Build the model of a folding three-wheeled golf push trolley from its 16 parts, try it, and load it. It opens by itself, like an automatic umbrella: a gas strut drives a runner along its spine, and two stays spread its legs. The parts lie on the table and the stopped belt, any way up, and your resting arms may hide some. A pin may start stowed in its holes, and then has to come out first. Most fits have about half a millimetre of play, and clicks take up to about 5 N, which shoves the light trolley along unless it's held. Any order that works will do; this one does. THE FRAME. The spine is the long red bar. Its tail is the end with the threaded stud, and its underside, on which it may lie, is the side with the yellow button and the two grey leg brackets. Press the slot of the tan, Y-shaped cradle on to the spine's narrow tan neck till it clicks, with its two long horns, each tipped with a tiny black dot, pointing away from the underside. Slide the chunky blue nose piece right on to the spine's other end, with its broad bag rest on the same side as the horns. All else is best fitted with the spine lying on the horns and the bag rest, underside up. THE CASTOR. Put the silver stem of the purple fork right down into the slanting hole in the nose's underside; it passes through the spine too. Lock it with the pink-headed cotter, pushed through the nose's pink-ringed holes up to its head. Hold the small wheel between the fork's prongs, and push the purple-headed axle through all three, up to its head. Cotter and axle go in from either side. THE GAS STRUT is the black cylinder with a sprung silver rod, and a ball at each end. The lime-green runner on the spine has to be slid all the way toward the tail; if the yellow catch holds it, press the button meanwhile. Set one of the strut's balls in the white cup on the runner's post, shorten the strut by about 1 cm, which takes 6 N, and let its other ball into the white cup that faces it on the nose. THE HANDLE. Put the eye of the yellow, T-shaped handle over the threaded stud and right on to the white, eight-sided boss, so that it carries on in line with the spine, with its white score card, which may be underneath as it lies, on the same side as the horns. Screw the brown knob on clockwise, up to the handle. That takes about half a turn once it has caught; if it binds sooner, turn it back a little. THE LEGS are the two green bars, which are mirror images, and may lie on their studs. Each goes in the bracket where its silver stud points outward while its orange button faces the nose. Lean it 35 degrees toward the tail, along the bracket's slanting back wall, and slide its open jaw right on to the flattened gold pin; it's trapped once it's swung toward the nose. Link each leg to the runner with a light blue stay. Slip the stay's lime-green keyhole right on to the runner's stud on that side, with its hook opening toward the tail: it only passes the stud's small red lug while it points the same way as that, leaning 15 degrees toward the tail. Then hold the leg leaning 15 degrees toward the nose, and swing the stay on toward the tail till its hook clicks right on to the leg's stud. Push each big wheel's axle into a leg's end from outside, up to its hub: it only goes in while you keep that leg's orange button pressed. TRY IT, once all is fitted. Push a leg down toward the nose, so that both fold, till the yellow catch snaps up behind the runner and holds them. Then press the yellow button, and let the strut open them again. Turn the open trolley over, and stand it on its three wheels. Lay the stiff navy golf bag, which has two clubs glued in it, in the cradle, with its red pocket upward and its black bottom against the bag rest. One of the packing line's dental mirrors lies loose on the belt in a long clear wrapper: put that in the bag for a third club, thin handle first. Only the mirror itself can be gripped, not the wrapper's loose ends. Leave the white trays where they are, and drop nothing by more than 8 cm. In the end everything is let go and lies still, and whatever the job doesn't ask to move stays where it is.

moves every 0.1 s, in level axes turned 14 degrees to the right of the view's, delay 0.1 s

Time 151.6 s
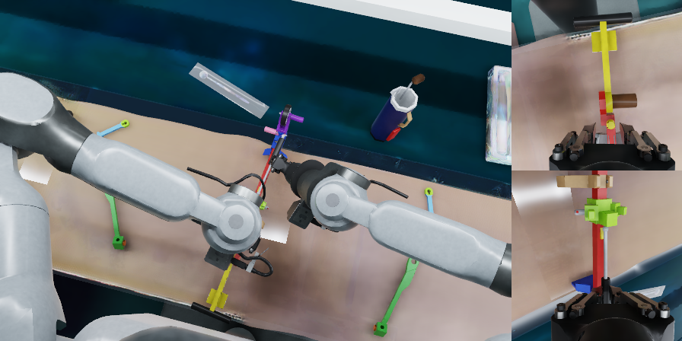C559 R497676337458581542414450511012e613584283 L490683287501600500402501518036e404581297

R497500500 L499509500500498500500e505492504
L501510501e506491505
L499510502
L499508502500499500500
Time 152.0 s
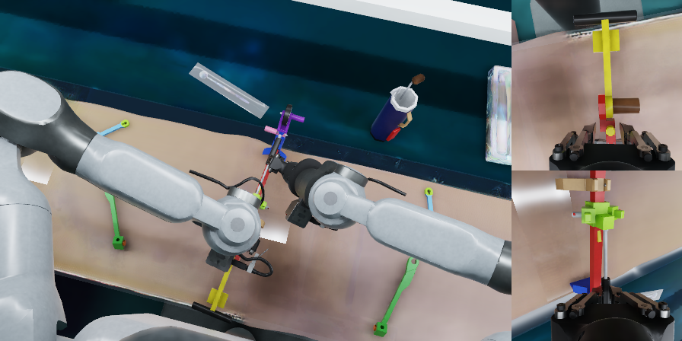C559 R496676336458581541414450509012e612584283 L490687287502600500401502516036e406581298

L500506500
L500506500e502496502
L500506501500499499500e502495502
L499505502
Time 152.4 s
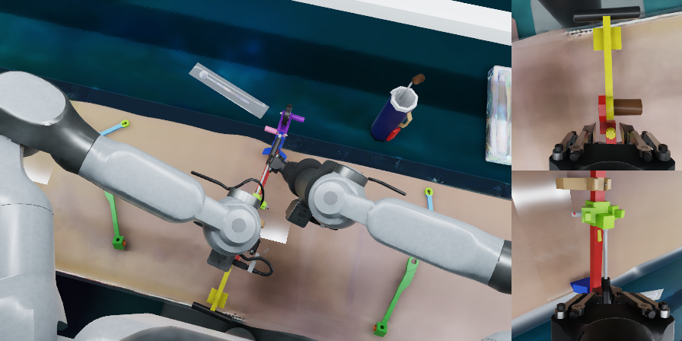C559 R496676337458581541414450509012e612584284 L491690287502600500401502515036e407581298

L498505501
L499503501
L499502500500499500475
L500500501500499500475
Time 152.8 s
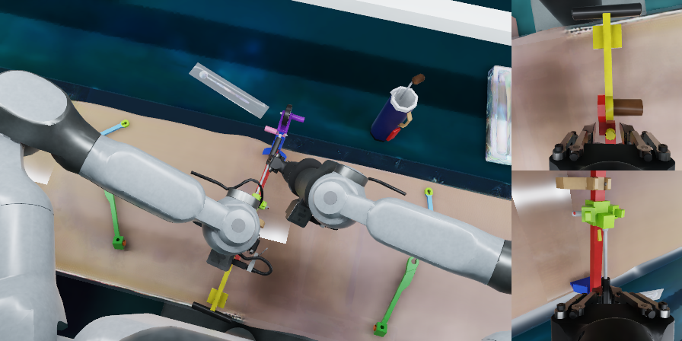C559 R496676337458581541414450509012e612584284 L490692287503600500401503514033e407581298

L500500500500500500483
L499500501500500500490
L499500501500500500490
L499500501500500500490
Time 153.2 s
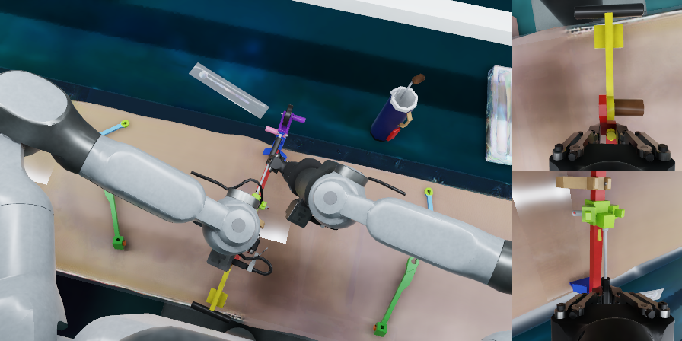C559 R496676337458581541414450509012e612584284 L490692287503600500401503514022e407581298

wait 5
R500501496
R499501493499499500490
R498501490
R499502489
R498502488
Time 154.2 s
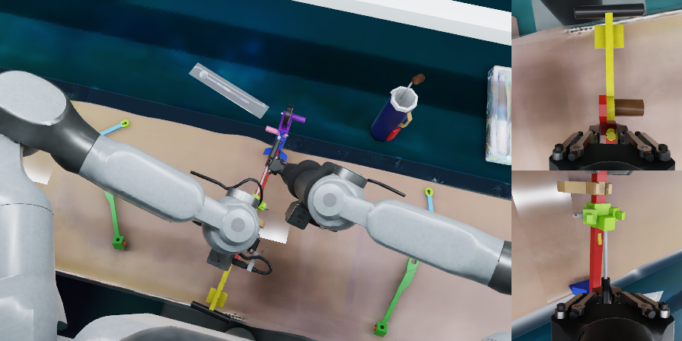C559 R496676335458581541414451508012e612584283 L490692288503600500401503514022e407581298

R498503486
R498507487494499501490
R498510488488499502490
R499507493491500502490
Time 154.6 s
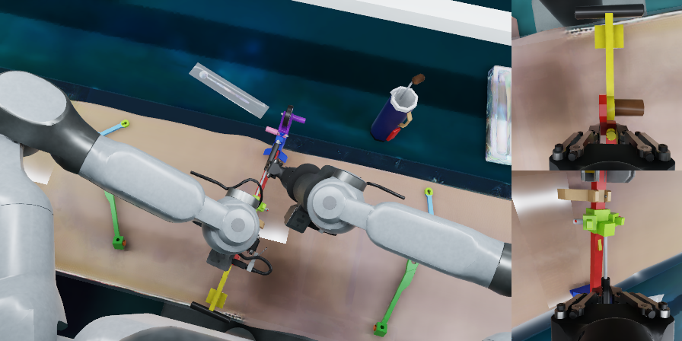C559 R496677333457582537414450511012e612584283 L490692287503600499401503514022e407581298

R499504498496500501490
R499504499497499501490
R499503499
R499502500
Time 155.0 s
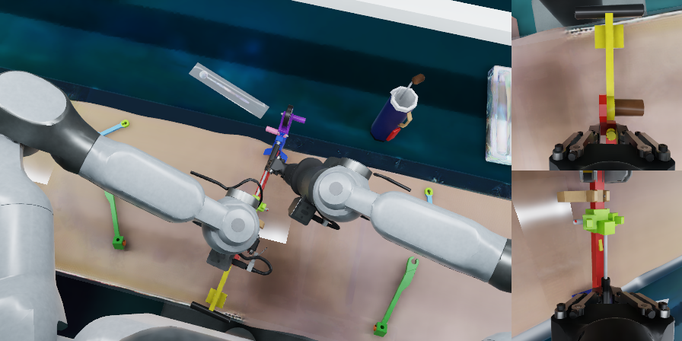C559 R496679334456584532415450514012e612584283 L490692287503600499401503514022e407581298

R499502501
R499501502
hold
hold
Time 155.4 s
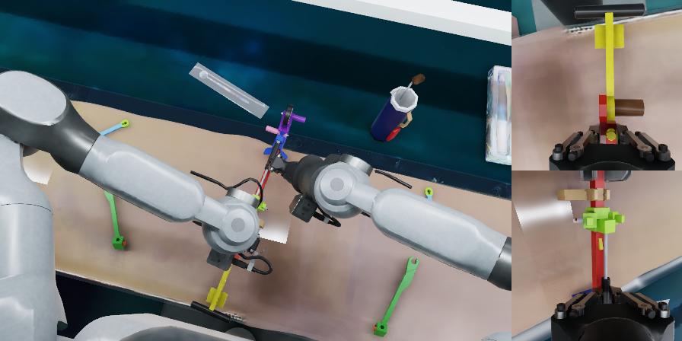C559 R496679334456584531415450514012e612584284 L490692288503600500401503514022e407581298

hold
hold
R500500500499500500514 L500500499500500500514
R500500500499500500510 L500500499500500500511
R500500500500500500508 L500500498500500500508
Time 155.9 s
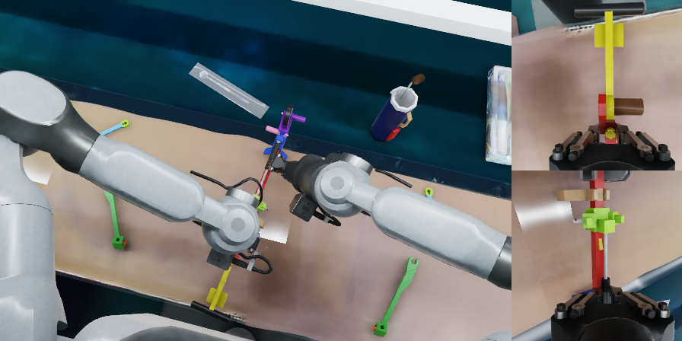C559 R496679334456584531415450514017e612584284 L490692288503600500401503514028e406581298

L502500498
L502500498
L502499498
L502499498
R504492496 L501490499
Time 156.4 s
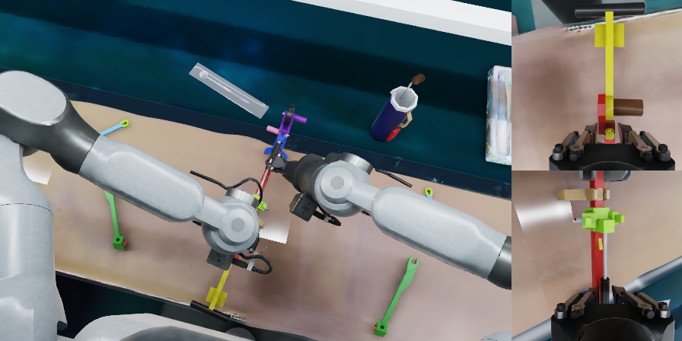C559 R496679335456584531415450514021e612584283 L490692288503600500401503513032e406581298

R509484494 L500480499
R512477493 L500472502
R514475494 L500470502
R526478484497501497500 L495467510499491497500
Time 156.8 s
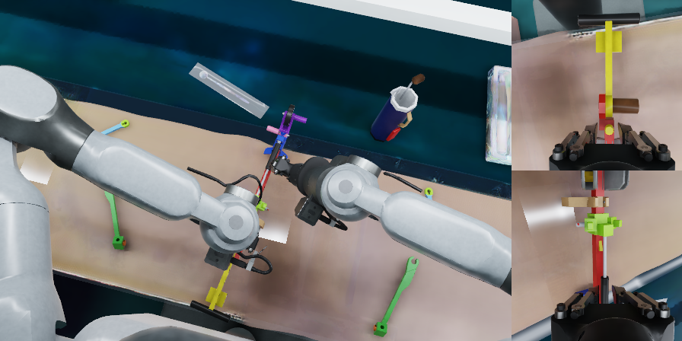C559 R499673331456584530415450514021e616581280 L490684287502600500401502514032e404577297

R539480477493501495500 L490465518498482494500
R549488472491501494500 L485472525498476492500e457484472
R556496471491502493500 L484479524498474490500e456491466
R559504467490502493500 L479486522497473489500
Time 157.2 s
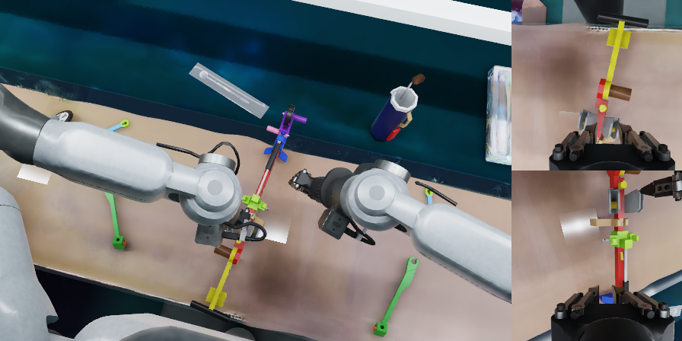C559 R515668320462590521411459519021e625574270 L485672294511599498402511487032e391571289

R559506467489502493500 L479489520496474488500
R560508467489502492500 L477492517495475488500
R558508468490502493500 L477494516495475487500
R557508466490502493500 L475495513494475487500
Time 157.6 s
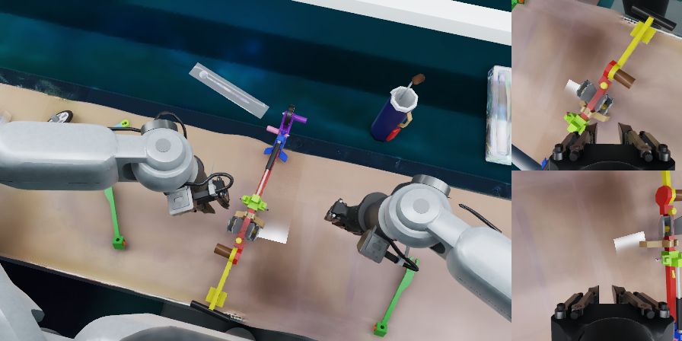C559 R538671306473596506407472525021e633571255 L476668301529596499417525451032e374571271

R558509466490502493500 L474496511493475487500
R557509466490502493500 L474496510493475487500e478506447
R558510466489502492500 L473497508493476487500e482504448
R555512466489502492500 L473497506492476486500
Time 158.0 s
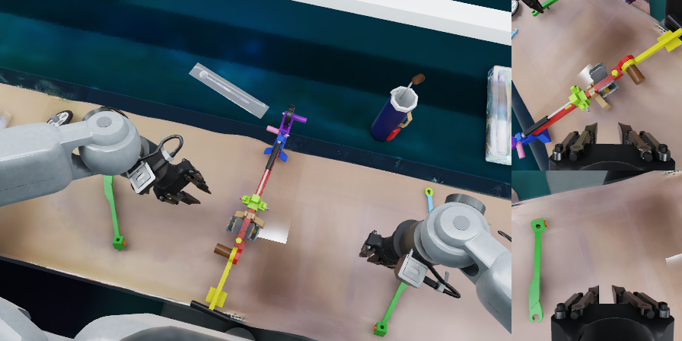C559 R560674291483598491405486528021e638569241 L466666304547588503445532423032e364573249

R553514467489503493500 L472497505492476486500
R542519470491502494500 L470497503491476487500
R532522475492502495500 L469498501490477487500
R517521481494501497500 L468498499490477487500
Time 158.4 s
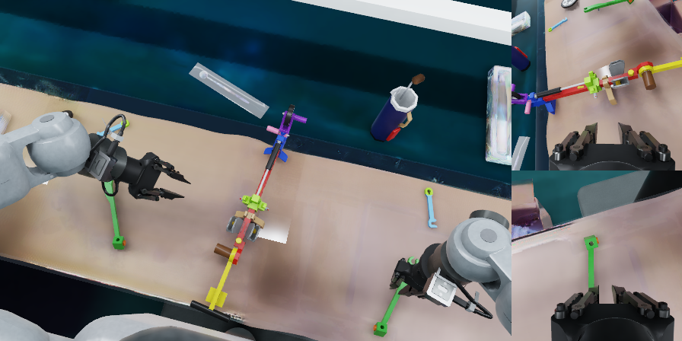C559 R579680280492597478405499531021e639569233 L456664305563577511482528406032e359571230

R509519489497501498500 L467498497490476487500
R502511494 L466498495489477487500
R501504497 L464498494488478487500
L464497494490480490500
